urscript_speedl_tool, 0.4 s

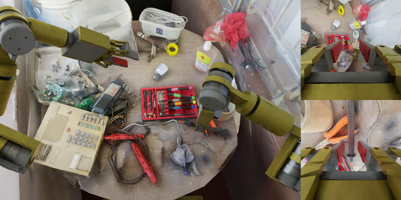R 179 933 370, 0 100 0, -23 0 -97, 34. L -65 694 484, 69 70 20, 71 -71 2, 42. Camera 981, 0 89 45, 100 0 0

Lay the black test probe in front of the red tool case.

speedl(in_tool([0.002, -0.002, 0.031, 0.01, -0.02, -0.02]), a=5) # right
rq_move(234) # right
speedl(in_tool([0.000, 0.000, 0.000, 0.00, 0.00, 0.00]), a=5) # left
rq_move(121) # left
